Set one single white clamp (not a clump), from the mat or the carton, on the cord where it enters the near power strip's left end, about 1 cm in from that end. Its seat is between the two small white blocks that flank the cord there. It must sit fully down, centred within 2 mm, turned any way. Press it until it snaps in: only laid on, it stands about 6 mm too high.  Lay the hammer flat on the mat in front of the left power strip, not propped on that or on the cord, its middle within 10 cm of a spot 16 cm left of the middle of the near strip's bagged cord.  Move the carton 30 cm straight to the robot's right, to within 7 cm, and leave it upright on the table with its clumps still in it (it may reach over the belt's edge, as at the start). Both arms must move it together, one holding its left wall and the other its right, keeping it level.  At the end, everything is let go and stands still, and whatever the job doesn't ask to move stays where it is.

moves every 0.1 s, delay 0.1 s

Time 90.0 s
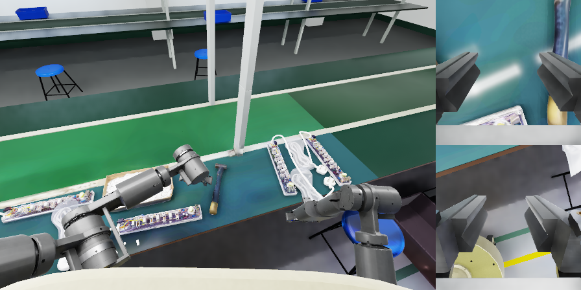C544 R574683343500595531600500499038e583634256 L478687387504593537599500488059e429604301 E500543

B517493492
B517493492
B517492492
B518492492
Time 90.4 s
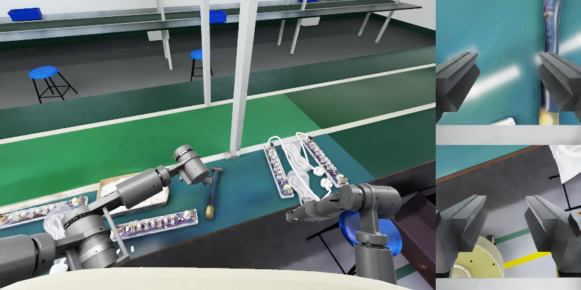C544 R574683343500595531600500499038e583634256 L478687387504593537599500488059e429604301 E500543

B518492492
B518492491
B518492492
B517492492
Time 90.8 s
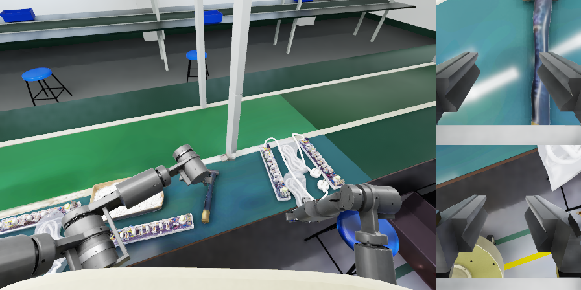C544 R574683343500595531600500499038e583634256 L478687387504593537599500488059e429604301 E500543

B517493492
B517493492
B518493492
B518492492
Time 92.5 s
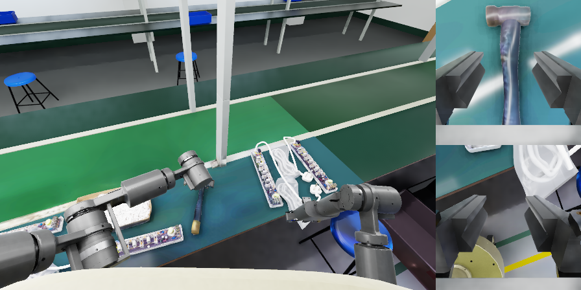C544 R574683343500595531600500499038e583634256 L481693386504593536599500490048e431600303 E500543

hold
hold
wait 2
L499507500
L497514500
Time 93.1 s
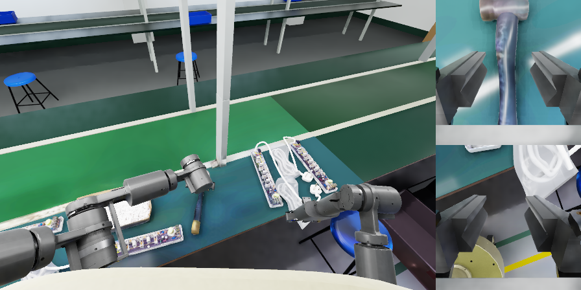C544 R574683343500595531600500499038e583634256 L482695386504593536599500490045e432598305 E500543

L498515500500500500492
L500515500500500500492
L500508501500501501468
L500502501500500500474
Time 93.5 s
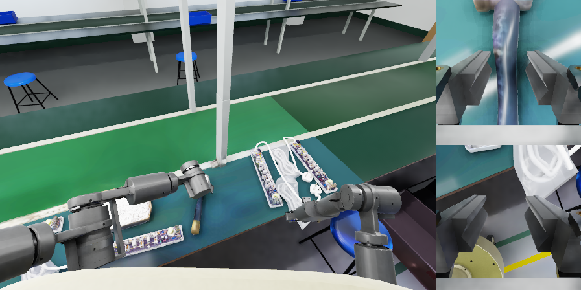C544 R574683343500595531600500499038e583634256 L481701386504593536599500489032e433595306 E500543

L500500501500500500485
L500500500500500500487
L500493500500500500487
L500486500500500500487
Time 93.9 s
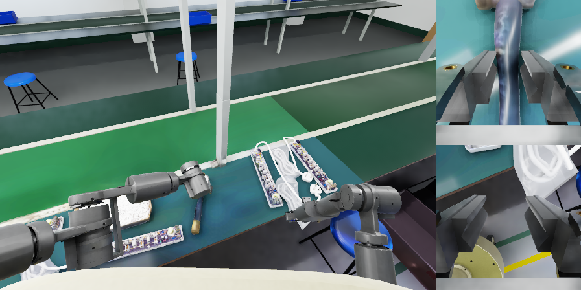C544 R574683343500595531600500499038e583634256 L482702386504593536599500489025e434593306 E500543

L496475500
L495465499e479511501
L480470493500496501490e471524495
L464479486500492501490
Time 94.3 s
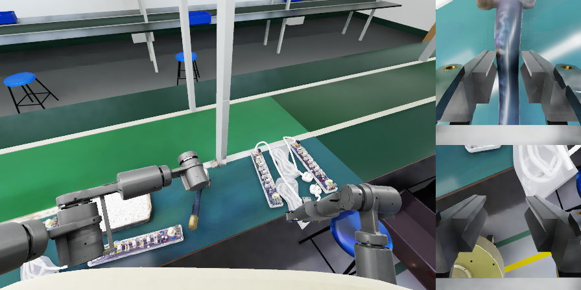C544 R574683343500595531600500499038e583634256 L480689385503593536599500490025e424597308 E500543

L460487482500492500490
L454495481500492501490
L466499487500494501490e483527480
L479500492500496501490e497523481
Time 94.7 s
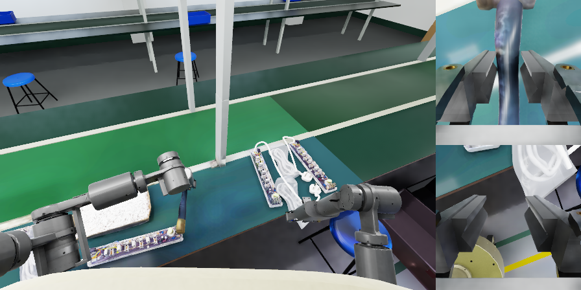C544 R574683343500595531600500499038e583634256 L463684378499593536600501502025e409607305 E500543

L492500495
L498500499
hold
hold
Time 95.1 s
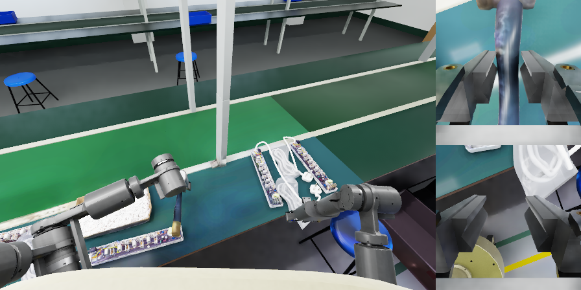C544 R574683343500595531600500499038e583634256 L460684376497593536600501504025e408612300 E500543

B504503506
B507507511
B509510516
B510513518
B511514520
B511514520
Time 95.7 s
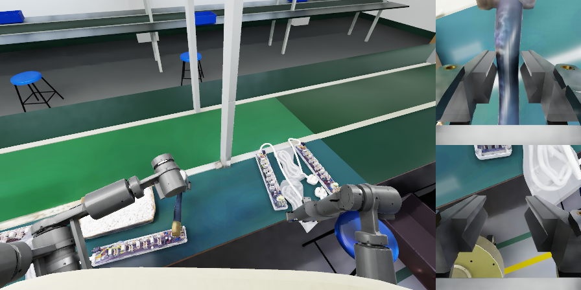C544 R574683343500595531600500499038e583634256 L460684376497593536600501504025e408612300 E500543

B511514520
B511515521
B510515521
B510515521
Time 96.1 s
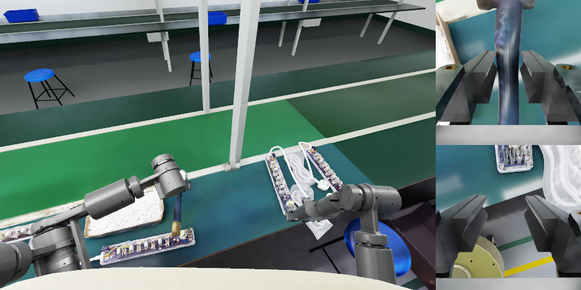C544 R574683343500595531600500499038e583634256 L460684376497593536600501504025e408612300 E500543

B510514521
B511514520
B511514520
B511514520
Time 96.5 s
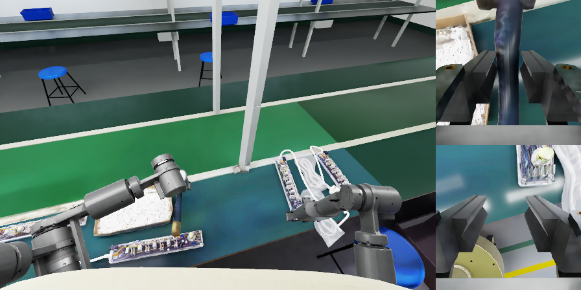C544 R574683343500595531600500499038e583634256 L460684376497593536600501504025e408612300 E500543

B511514520
B511514520
B511514520
B510514520
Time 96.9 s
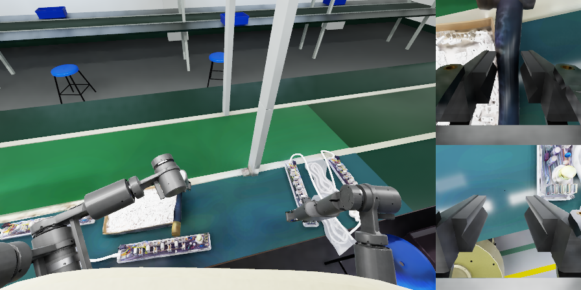C544 R574683343500595531600500499038e583634256 L460684376497593536600501504025e408612300 E500543

B510515521
B510515521
B511515521
B511514520
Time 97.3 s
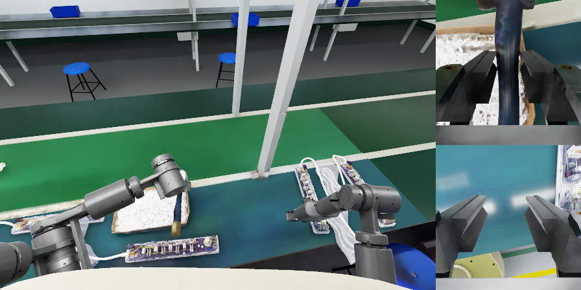C544 R574683343500595531600500499038e583634256 L460684376497593536600501504025e408612300 E500543

B511514520
B511514520
B511514520
B511514520
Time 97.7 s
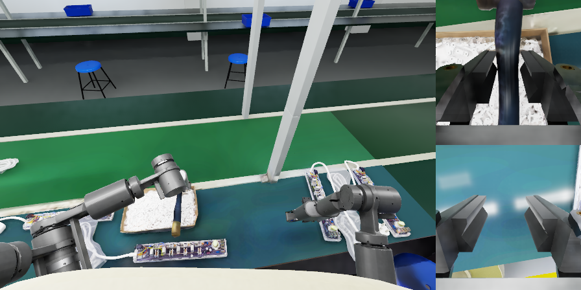C544 R574683343500595531600500499038e583634256 L460684376497593536600501504025e408612300 E500543

B511514520
B511514521
B510514521
B508511515
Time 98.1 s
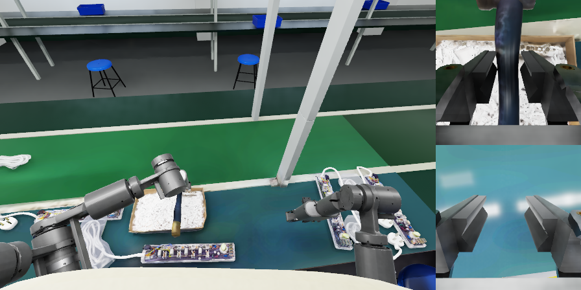C544 R574683343500595531600500499038e583634256 L460684376497593536600501504025e408612300 E500543

B505507509
hold
hold
hold
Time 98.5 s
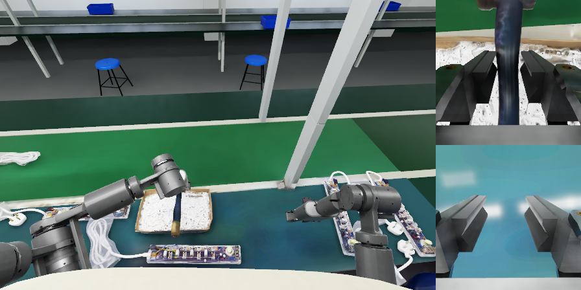C544 R574683343500595531600500499038e583634256 L459684376497593536600501504025e408612300 E500543

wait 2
L492500497500499500490
L485500494500497500490
L468501486499494500490
L453501479500491500490e475524475
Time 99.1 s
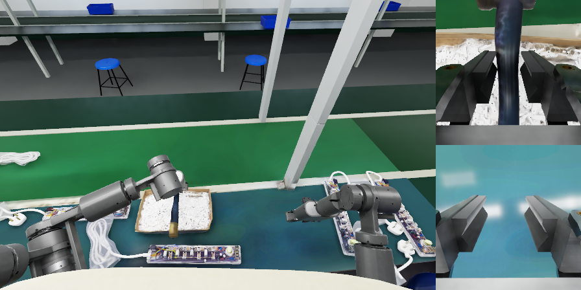C544 R574683343500595531600500499038e583634256 L455684374497593536600501507025e404614298 E500543

L444502475500489500490e473527467
L441504470499489500490
L440502472499489500490
L439503472499488501490
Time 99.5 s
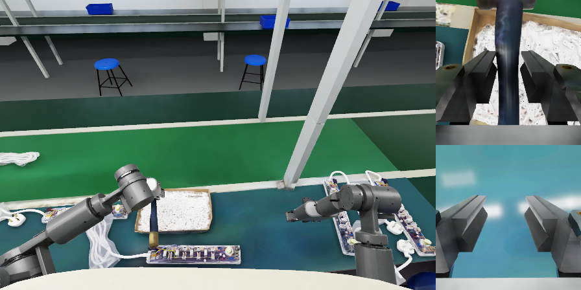C544 R574683343500595531600500499038e583634256 L432684364492593535597500523025e391623287 E500543

L439502472500488501490
L440502472500489501490
L441502472499489500490e473508465
L440502472499489500490e475506463
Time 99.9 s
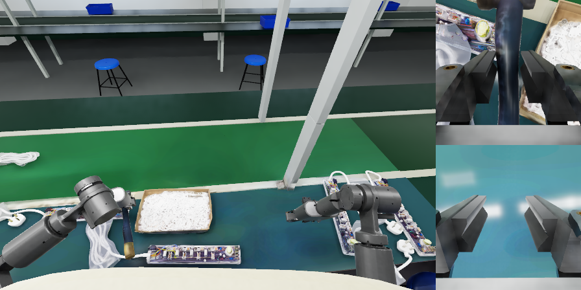C544 R574683343500595531600500499038e583634256 L406684352485593533592500540025e376627274 E500543

L441502471500488500490
L440501472500488501490
L440502472499489501490
R500498500 L441499471500488500490e584517451
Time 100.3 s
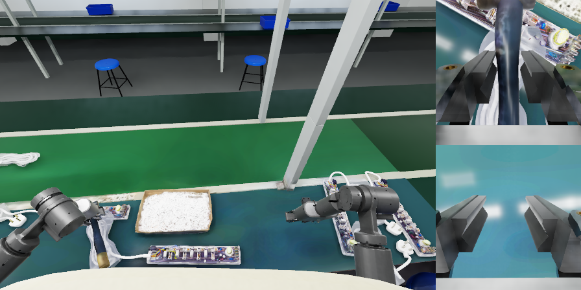C544 R574685344500595532600500499038e583635255 L380686341479593530583501555025e371630258 E500543

L442499470500488500490e617525470
R500504499 L438505461499483498490e579511487
R500505500 L445507466500484498490
R500505500 L445503476501487499490
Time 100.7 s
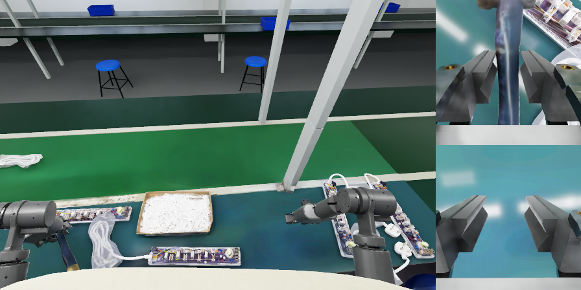C544 R575687343500595531600500499038e583635254 L354689329474593525572501570025e396637246 E500543

R500502500 L458516481500492500490
L474528488500496500490
L489532494e507500492
L497534498e511500496
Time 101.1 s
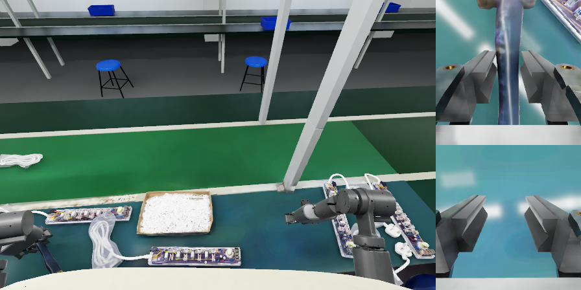C544 R575687344500595531600500499038e583635254 L339697322472593523564500577025e392636242 E500543

L500524500
L500514500
L500507500
hold
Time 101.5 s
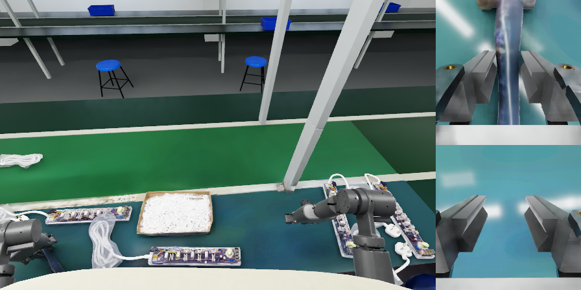C544 R575687344500595531600500499038e583635254 L338706322472593523564500577025e394637240 E500543

hold
hold
R494500501 L500499500500500500517
R489500502 L500499500500500500517
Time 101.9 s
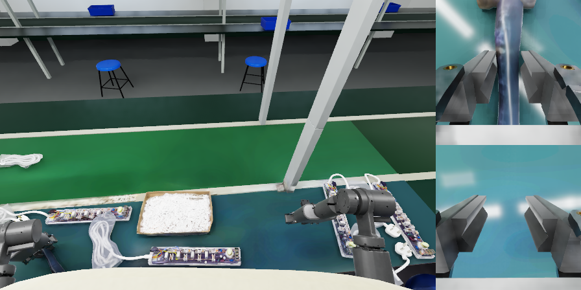C544 R574688343500595531600500499038e583635254 L338706322472593523564500577026e394637240 E500543

R482500504501499501500 L500495500500500500515
R477501506 L501490500
R470501507 L501475500
R463501508501500501500e491495509 L501461500
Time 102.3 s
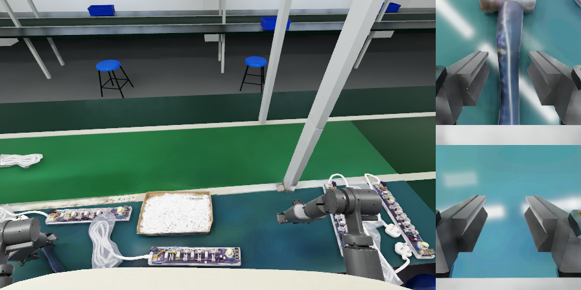C544 R566689345499595532600501500038e579634255 L338703322472593523564500577040e395637241 E500543

R459501509e493494510 L519465510500506500500e508499516
R459501510501498501500 L537472519500512499500e514500517
R457501510 L548486524500514498500
R456501510501499502500 L552498525500515498500
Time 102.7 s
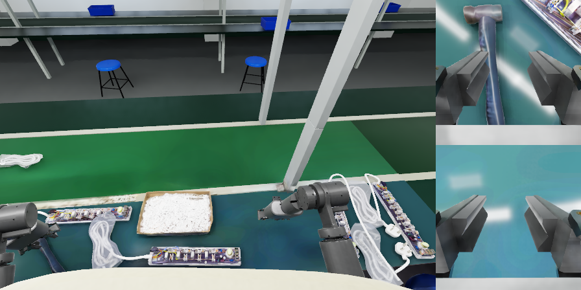C544 R548690349497594533600503500038e573631259 L348690327475593526572500569040e398637246 E500543

R455501510e489491514 L553501526500516498500
R457501510502500501500e493490517 L554502526500516499500
R457501510 L554502526500516499500
R456500511502499501500 L553501526500516498500
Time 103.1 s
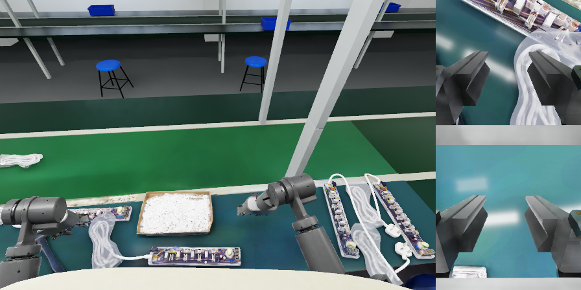C544 R529691354495594535600505500038e567626265 L372690339484594531587498550040e402637250 E500543

R456501510e488484520 L553501527500516498500e497498512
R457501510501499501500e491483524 L554501527501516498500e494498514
R460500511502498501500 L554501526501516499500
R461500510 L553501526500516499500
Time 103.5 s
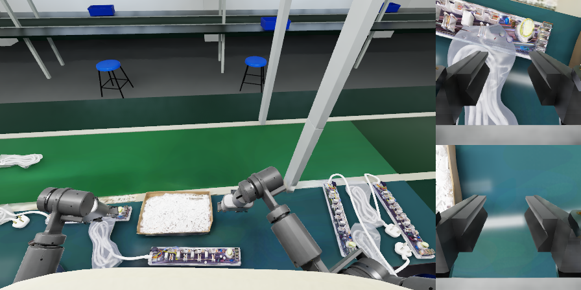C544 R513692358494593536600506501038e561620272 L392691349494594534595496530040e403636254 E500543

R467499508 L550501525500515498500
R472499506501499501500e494482519 L546500524500514498500e493494523
R479498506e501486519 L532500516500510499500e489495518
R486499505 L519499509500506500500
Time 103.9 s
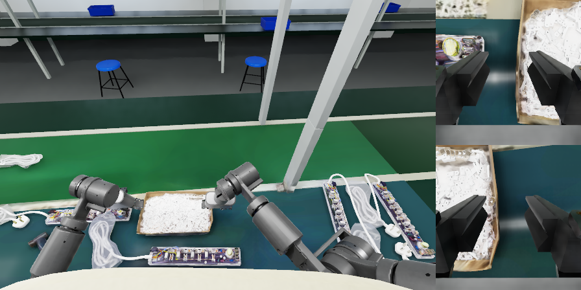C544 R497692361492592537600508502038e554611279 L416692360505594534600493506040e404634264 E500543

R493499502 L509499504
R498498501 L501499501
hold
hold
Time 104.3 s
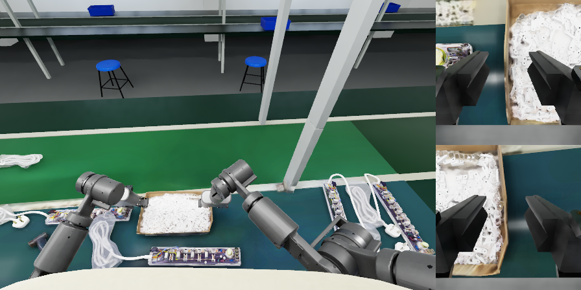C544 R495692362492592538600507503038e553608283 L419692362505594534600493503040e403633267 E500543

hold
R498508500500500500487 L498508500500500500484
R496517500500501500487 L495517500500499500484
R498519500500500500487 L497520500500499500485
R500518501 L499520499e489501495
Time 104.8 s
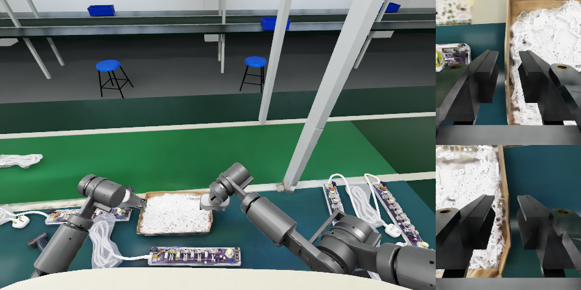C544 R494697362492592538600507502022e553606284 L419697362506594534600493502021e402634266 E500543

R499510500 L499511499e487500498
R501502500 L498502499
R500499501500500500480 L500500500500500500479
R500500501500500500480 L500500500500500500479
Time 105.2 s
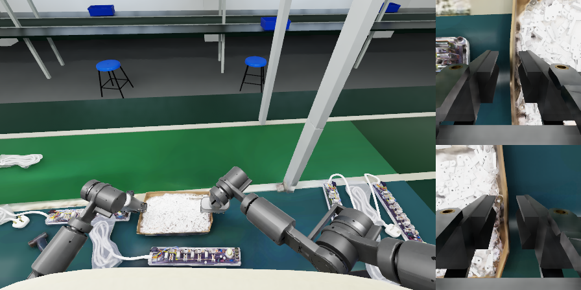C544 R494701362492592538600507503015e554605286 L418701362505594534600493503015e399634265 E500543

R500500500500500500491 L500499500500500500491
hold
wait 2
R500491500 L500492500
R500484500 L500485500
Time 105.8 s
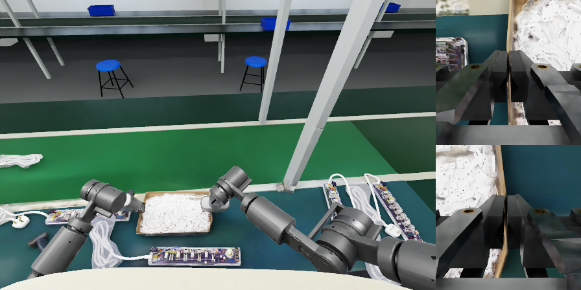C544 R494700362492592537600507503003e554605286 L418701361506594533600493503003e400634265 E500543

R511481501 L510481501
R520479502 L520477503
R538489502 L537486505e513495513
R552499505e551523504 L550496506e516494514
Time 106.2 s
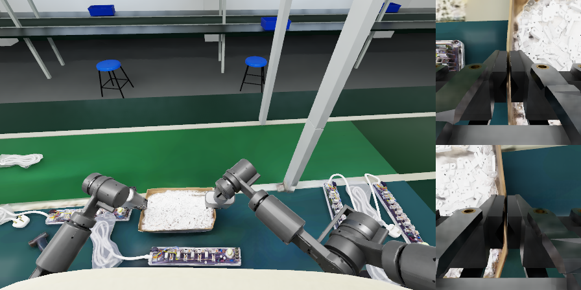C544 R498693362492593537600508503003e559609286 L422694361505594533600493504003e402633267 E500543

R558501507e554519504 L554499506
R558502505 L555499506
R558502505 L556498507
R558502505 L554498507e516486522
